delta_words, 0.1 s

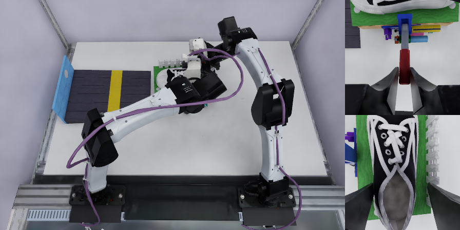R 93 787 645, -75 65 9, -5 -19 98, 86. L 43 749 471, -2 70 71, 100 -1 3, 19. Camera 955, -2 88 48, 100 2 0

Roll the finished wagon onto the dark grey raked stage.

R right 20 up 19 near 5 ccw 1 tipright 1 open 1 L right 0 tipaway 0 close 1
